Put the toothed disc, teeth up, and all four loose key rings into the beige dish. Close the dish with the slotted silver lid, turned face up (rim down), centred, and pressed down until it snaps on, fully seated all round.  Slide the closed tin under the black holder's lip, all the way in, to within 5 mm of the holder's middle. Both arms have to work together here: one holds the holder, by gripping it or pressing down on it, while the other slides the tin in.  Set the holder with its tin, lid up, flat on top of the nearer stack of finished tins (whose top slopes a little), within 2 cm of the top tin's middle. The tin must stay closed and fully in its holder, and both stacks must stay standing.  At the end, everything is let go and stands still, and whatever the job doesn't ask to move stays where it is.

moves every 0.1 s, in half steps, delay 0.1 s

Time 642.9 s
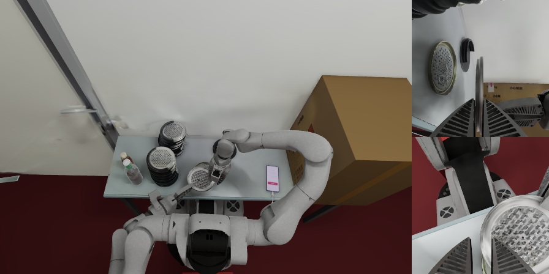C558 R518790358491598485407497536029e603676341 L491793358574515566511401511011e418750224

R500488506
R499494504e496490496
R499496501e496490496
R499496504
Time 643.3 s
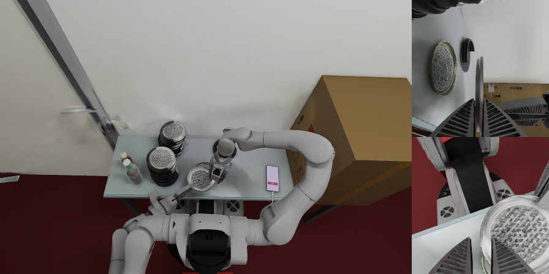C558 R518788359491598485407497536029e604674340 L491793358574516566511401511011e418750224

hold
hold
hold
hold
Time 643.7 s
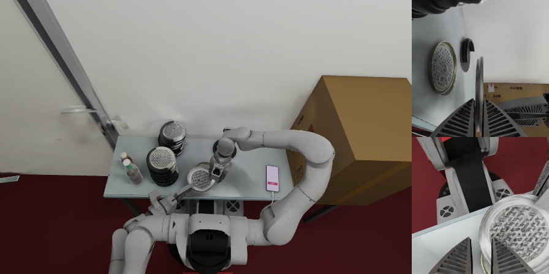C558 R518787359491599486407496536029e603674340 L491793358574516566511401511011e418750224

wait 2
R502504513500502497500e492496503
R506510549503508494500e468486514
R508516596504514490500e443476523
R509514633510516487500e419470528
R510508647517514485500e410472528
